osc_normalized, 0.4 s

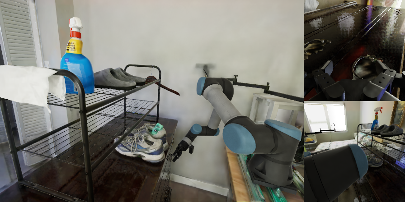R 459 -276 -253, 39 81 -45, -3 50 87, 85. Camera 308 691 447, 33 -91 -26, -94 -35 5

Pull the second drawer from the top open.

[0.000, -0.002, 0.002, 0.000, 0.000, 0.000, -1.00]
